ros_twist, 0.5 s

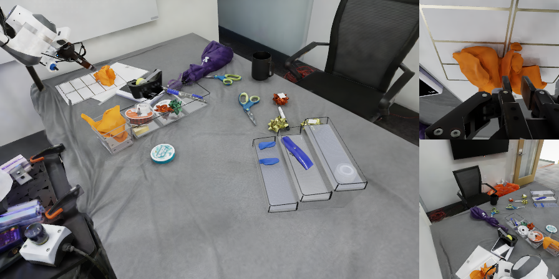R 454 523 73, 55 4 -83, -6 100 0, 19. Camera 265 -723 632, 39 62 -68, 81 -58 -6

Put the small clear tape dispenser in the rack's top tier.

twist: {linear: {x: 0.016, y: -0.132, z: 0.044}, angular: {x: 0.04, y: 0.08, z: -0.08}}
gripper: {position: 0.030}
